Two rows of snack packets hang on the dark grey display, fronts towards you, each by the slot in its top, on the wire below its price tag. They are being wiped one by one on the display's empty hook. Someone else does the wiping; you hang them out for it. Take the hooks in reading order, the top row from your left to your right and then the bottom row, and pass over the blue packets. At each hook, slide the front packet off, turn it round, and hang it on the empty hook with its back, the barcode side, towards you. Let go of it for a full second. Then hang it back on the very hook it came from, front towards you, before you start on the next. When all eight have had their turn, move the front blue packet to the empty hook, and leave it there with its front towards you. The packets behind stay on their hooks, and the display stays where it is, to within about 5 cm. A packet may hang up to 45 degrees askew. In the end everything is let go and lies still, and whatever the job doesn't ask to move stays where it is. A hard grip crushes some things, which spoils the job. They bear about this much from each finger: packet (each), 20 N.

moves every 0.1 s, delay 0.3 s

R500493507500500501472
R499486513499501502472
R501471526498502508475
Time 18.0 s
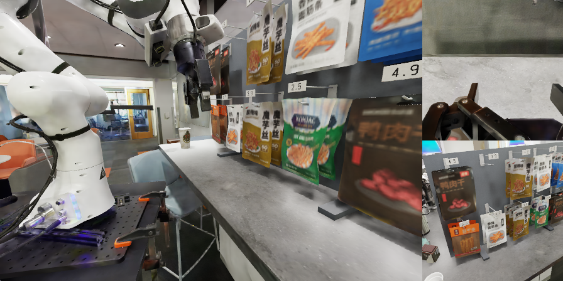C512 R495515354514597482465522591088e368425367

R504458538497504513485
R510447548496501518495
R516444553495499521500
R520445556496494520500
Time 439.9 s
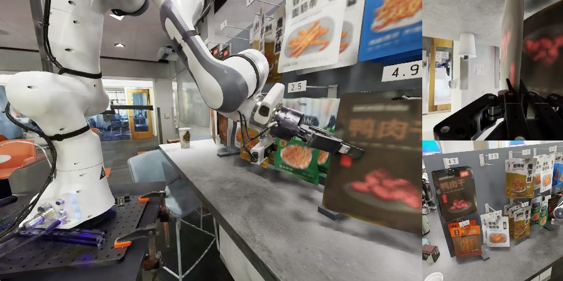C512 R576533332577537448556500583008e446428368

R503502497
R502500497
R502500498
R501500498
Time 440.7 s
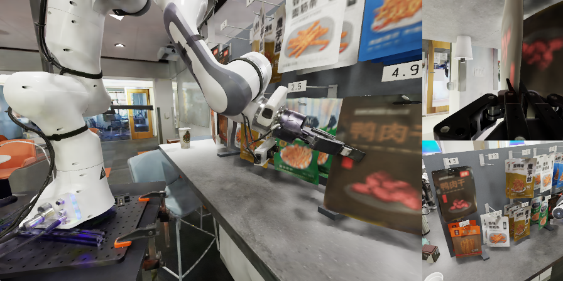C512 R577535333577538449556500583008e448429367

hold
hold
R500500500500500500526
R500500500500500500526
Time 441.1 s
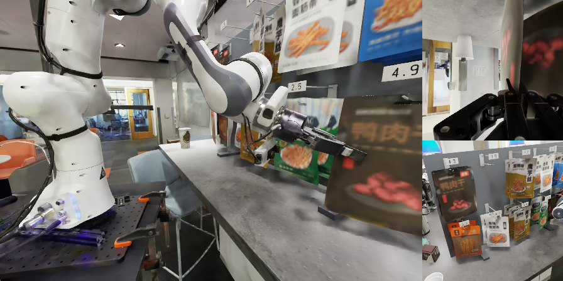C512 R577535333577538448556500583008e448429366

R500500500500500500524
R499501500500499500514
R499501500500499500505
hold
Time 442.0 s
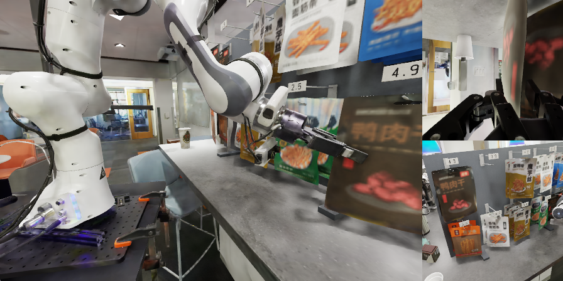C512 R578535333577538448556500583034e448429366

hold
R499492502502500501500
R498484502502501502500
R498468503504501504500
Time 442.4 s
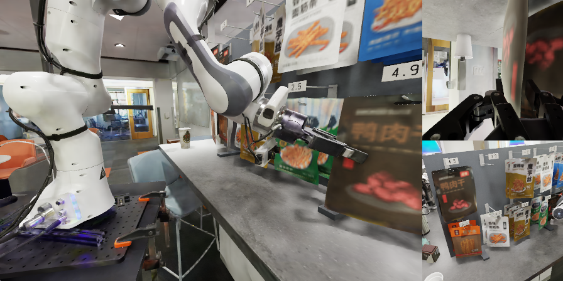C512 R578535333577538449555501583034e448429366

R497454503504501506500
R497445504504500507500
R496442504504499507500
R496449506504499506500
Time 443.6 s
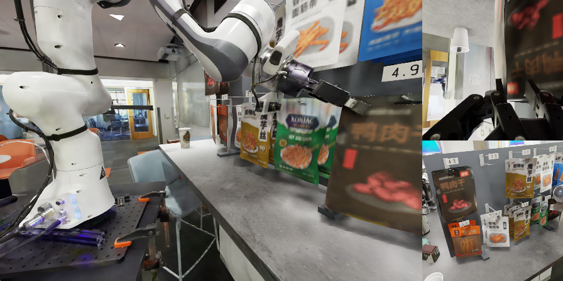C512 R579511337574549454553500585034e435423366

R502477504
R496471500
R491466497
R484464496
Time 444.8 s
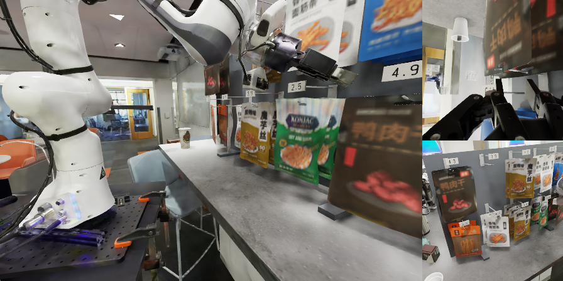C512 R568498339575549456550501586034e420418368

R479431502501502498500
R483420502500502499500
R485419503500502500500
R487422503500503501500
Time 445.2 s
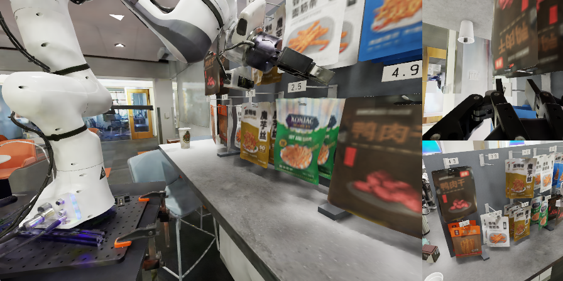C512 R561493339575548455551500586034e411417369

R490424504500503502500
R494424506500503503500
R496425506501503504500
R498425505502502505500
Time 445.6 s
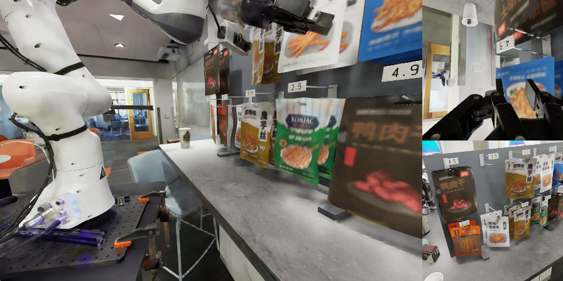C512 R558469339575547453554499584034e399417370

R497426505503500505500
R497426506503499506500
R494427507503495506500
R491427508503492507500
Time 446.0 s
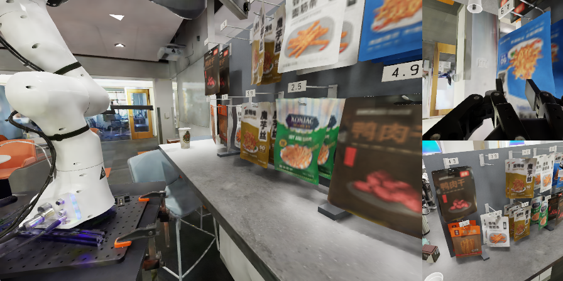C512 R557446340572549451557499582034e394417369

R488428508503488506500
R486428509503485505500
R491437509502484504500e504500492
R497446510502484503500e509499494
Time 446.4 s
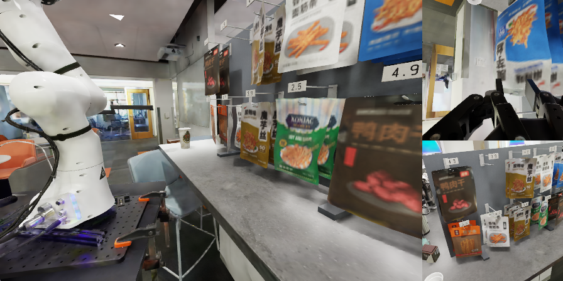C512 R554423341572552454554500584034e393418367

R502467509501488503500
R505484509501492503500
R507496508501495503500
R507502508501496503500
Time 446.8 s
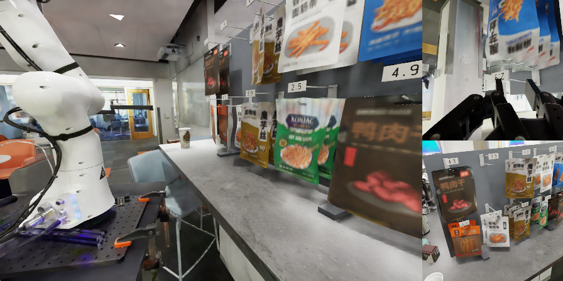C512 R551403342577553464542499591034e392418365

R506502507501497503500
R505501506502497503500
R503500504501498502500
R502499502
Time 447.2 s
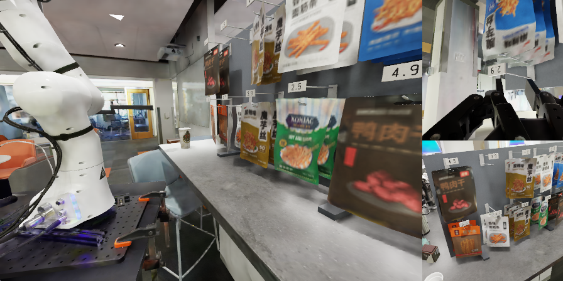C512 R551400342577554467539500592034e393418364

hold
hold
hold
hold
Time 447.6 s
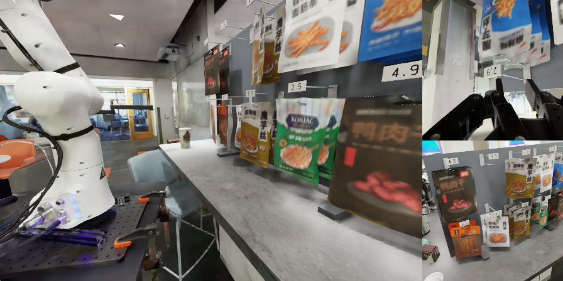C512 R552401344577555469537500593034e394418364

hold
R507505500500500500526
R516509499500500500526
R529516499501501500523
R540519499500501500514
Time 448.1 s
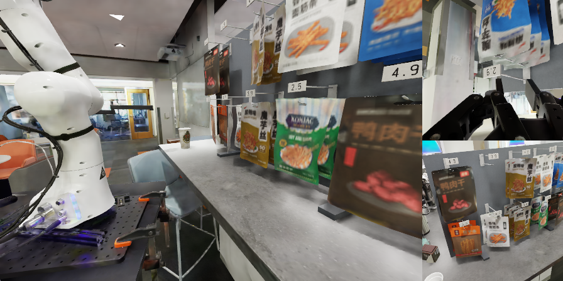C512 R552401344577556469537500593035e395417364

R543517499500501499505
R546518500
R547518501
R545517501501502497500
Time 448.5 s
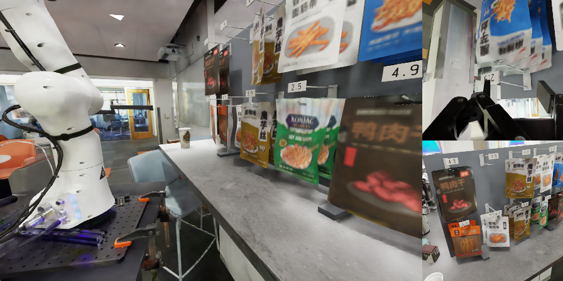C512 R560407343575558468538502593060e401417365

R545519501501502497500
R545520501502503497500
R534513500502502497500
R530513499502502497500
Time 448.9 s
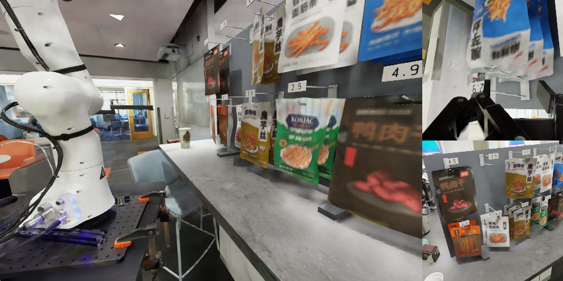C512 R570413344575558468538502593060e410417366

R527514497501502497500
R524516495501502497500
R522518493501502497500
R518516491501502497500
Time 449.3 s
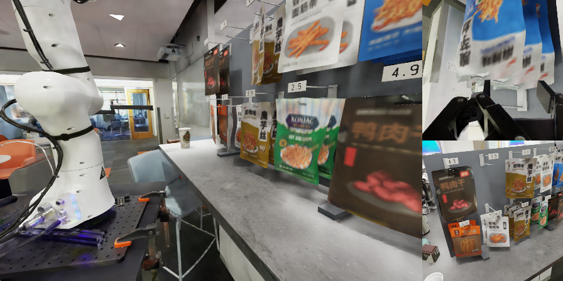C512 R580419344574559468538502592060e418418368

R513514490502502497500
R506509488501503496500
R500504487501504495500
R494502486500505495500
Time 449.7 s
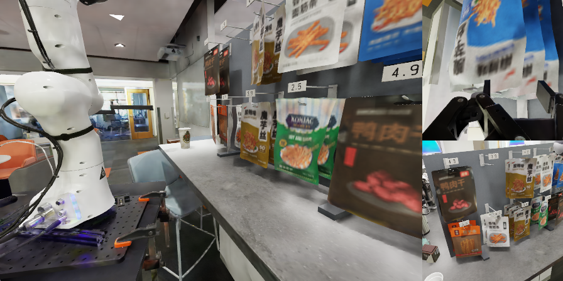C512 R586426343574559467539503592060e423419369

R490501485500505495500
R487503484499506494500
R483503484499506494500
R481505484499506494500
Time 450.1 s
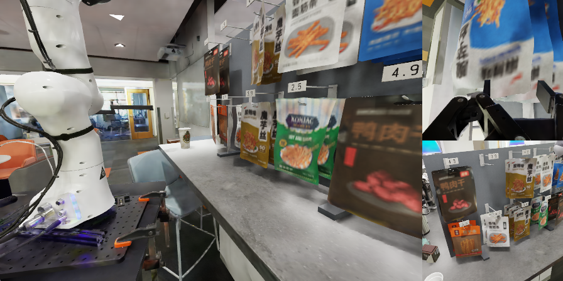C512 R586427341573558465542502591060e424419369

R479507486499505493500
R480511487498505492500
R481515489498504492500
R485522493497503491500
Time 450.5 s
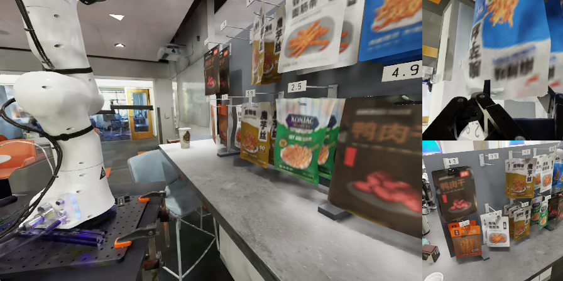C512 R584427335573554459548503588060e421418368

R488527497497502490500
R493532502496501489500
R495533505496500489500
R495526506498499491500
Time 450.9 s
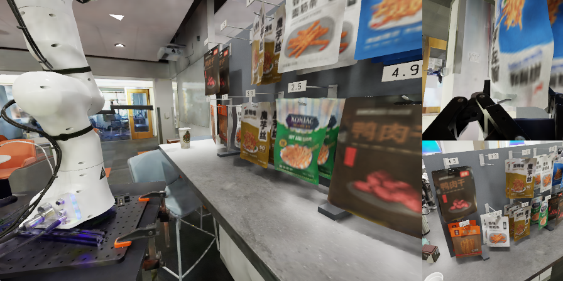C512 R582431331574547452553503585060e418418367

R496523507498498492500
R497519507499498493500
R497518507499498493500
R498517507499497494500
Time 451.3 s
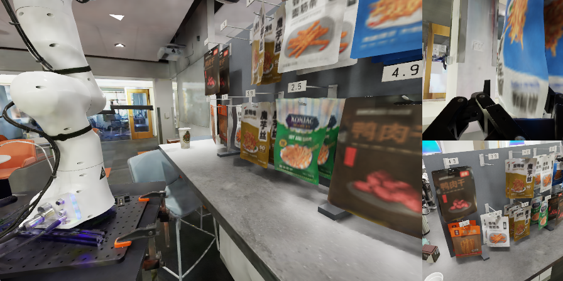C512 R582439331577538449554504584060e418418367

R499516506500497495500
R499516506500497495500
R499516506500497496500
R499517506500497496500
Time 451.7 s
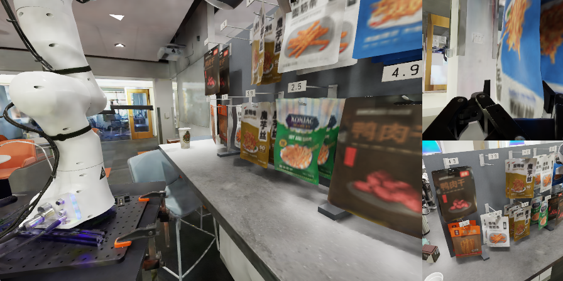C512 R583442332578533448554504584060e418418367

R499516506500497496500
R499513506501497497500
R498511506501497498500
R497509506502497499500
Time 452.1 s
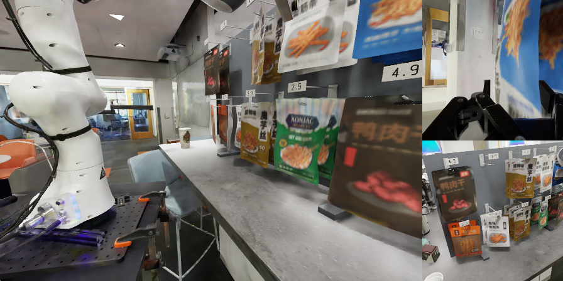C512 R584445332580529447554504584060e419418367

R496508506502497499500
R496508505502497499500
R496508505502497499500
R496507504
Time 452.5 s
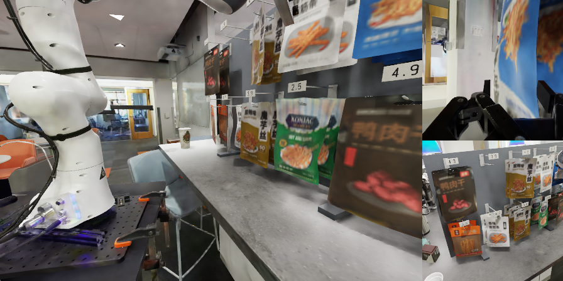C512 R584445332580528447554503584060e419418367

R496505503
R496501502
R497499501
R497498501
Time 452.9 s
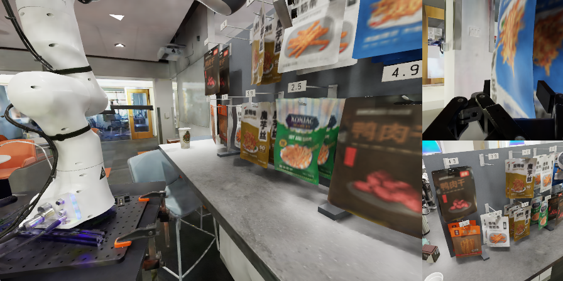C512 R584448333581528449553502585060e419418367

R497498500
R498499500
hold
hold
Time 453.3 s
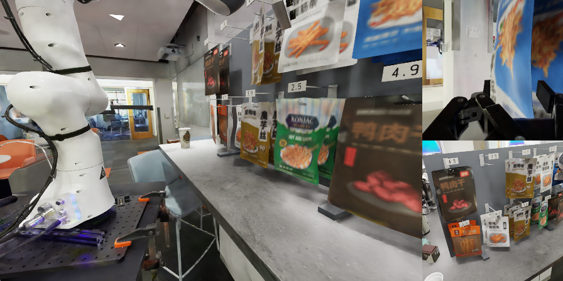C512 R583448334582528450552501585060e419418367

hold
hold
R501500499500501500461
R501500499500501500461
R501500499500501500465
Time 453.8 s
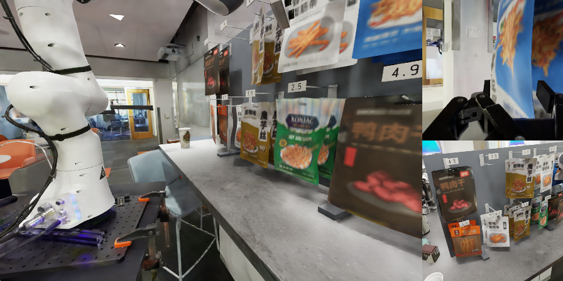C512 R583447334582528450552501585060e418418367

R501500499500501500475
R501500499500501500484
R501500499500501500494
hold
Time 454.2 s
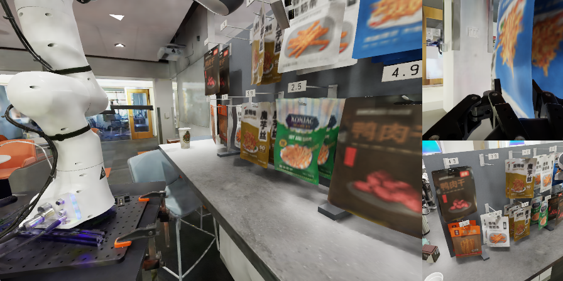C512 R583447334582528450552501585033e418418367

hold
hold
hold
R501500501
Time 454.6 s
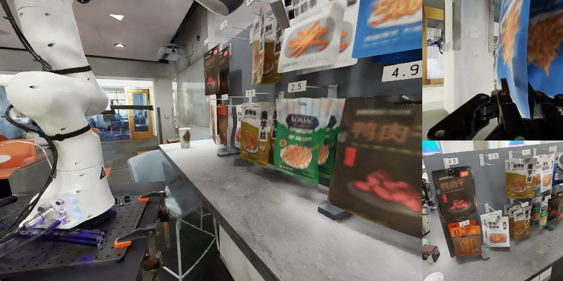C512 R583447333582528449553501585022e418418367

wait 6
R501500500500500500494
R501500500500500500494
hold
hold
hold
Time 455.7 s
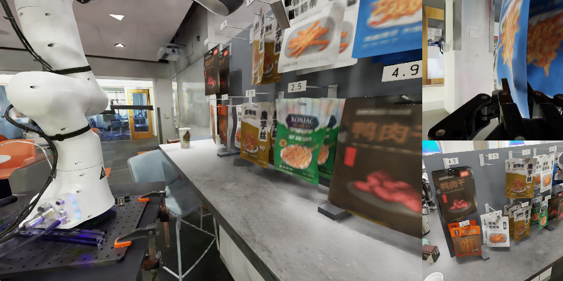C512 R583447334581528449553501585015e418418367

hold
hold
hold
hold
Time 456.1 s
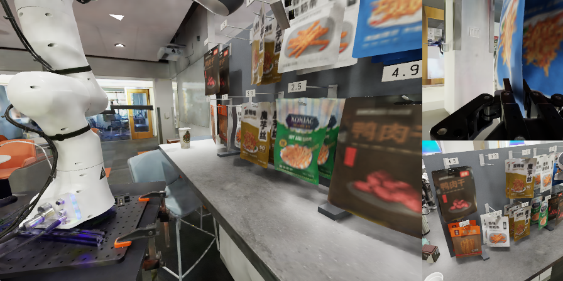C512 R583447334581528449553501585015e418418367

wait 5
R500500500500500500492
R500500500500500500492
R500500500500500500494
hold
hold
hold
hold
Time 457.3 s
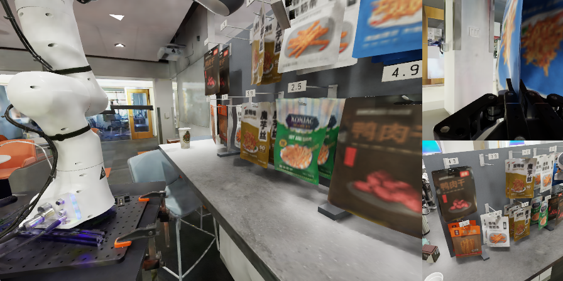C512 R583447334581528449553501585008e418418367

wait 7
R497498499
R494496499
R489495497
R484494495
R477494493
R471494493
R465496492
R461498491
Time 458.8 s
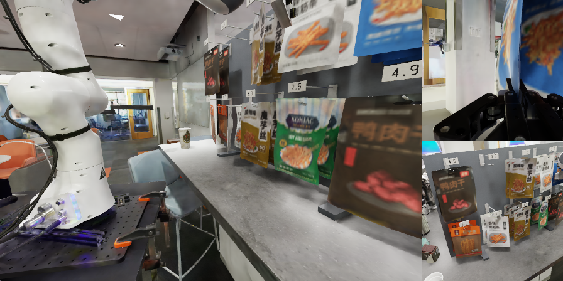C512 R582447332581527448554501584008e418418367

R458499491498497502500
R457499491498497502500
R453503503497501501500
R450507515497505499500
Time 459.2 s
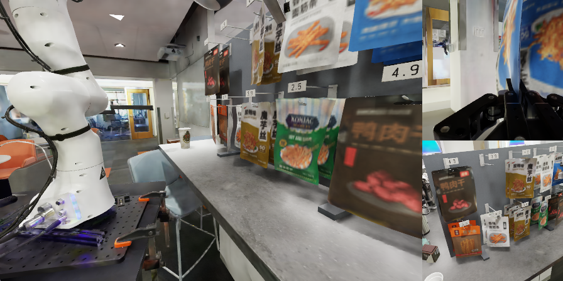C512 R575445328580528447555500583008e411417366

R459507518497505499500
R460508527497508498500
R461508532497511498500
R460509537496513498500
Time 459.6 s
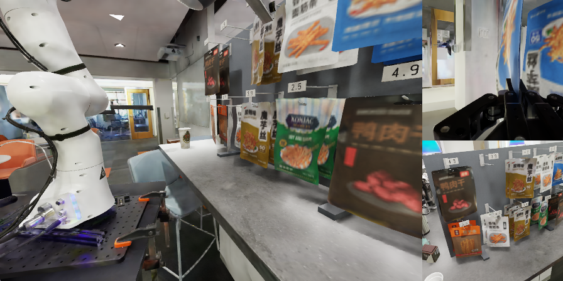C512 R567446328579528445557500582008e404417366

R460509542497514498500
R460508543498514499500
R460508541499514499500
R468505529499510499500
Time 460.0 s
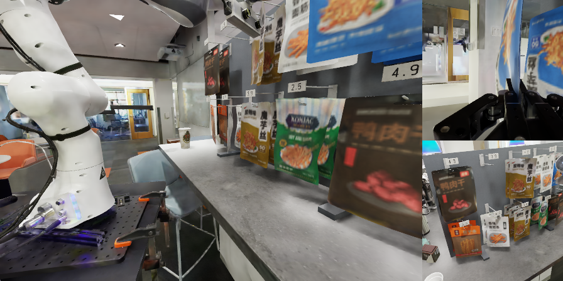C512 R558449338571525434568502574008e397417369

R470504528499509500500
R470503529499509500500
R468502535499510500500
R474501529499508499500
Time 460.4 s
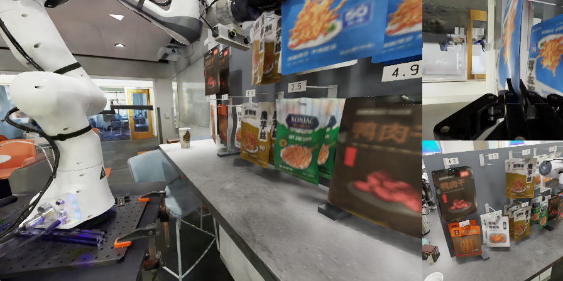C512 R551451349563525427575502566008e395417371

R476500531500507500500
R477499532500507500500
R476498537500508500500
R483497530500506500500
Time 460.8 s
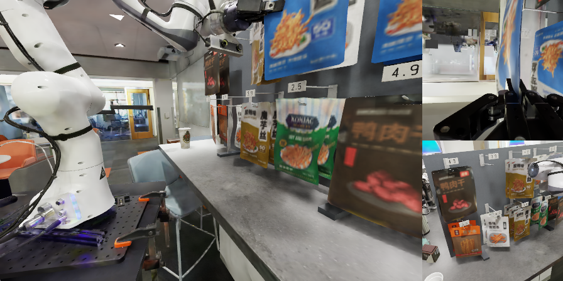C512 R542453360556525421581502558008e394417373

R485498533500505500500
R485498534501505501500
R482497539501505501500
R486497532501504500500
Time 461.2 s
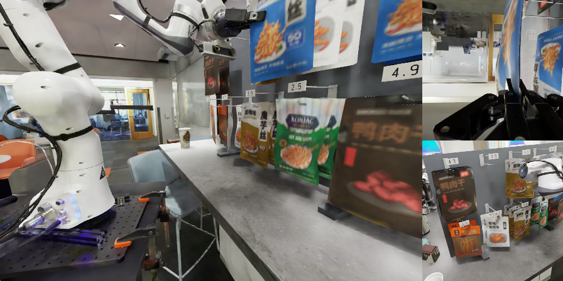C512 R536453369551526418584502554008e394417374

R486496534
R486496535501502500500
R483496540502502501500
R486496533
